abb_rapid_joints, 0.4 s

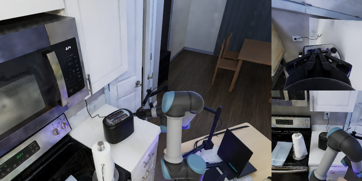R joints -288 -68 131 -190 -22 38, 560 199 137, 50 81 -30, -15 -26 -95, 1. Camera -483 565 1121, 78 -28 -56, -34 -94 0
MoveAbsJ [-288.0,-67.8,131.4,-189.8,-22.2,37.9], vmax, fine, tool0;
g_MoveTo 1.3;

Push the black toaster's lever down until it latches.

MoveAbsJ [-287.8,-61.2,131.9,-196.9,-22.4,38.2], vmax, fine, tool0;
g_MoveTo 0.7;
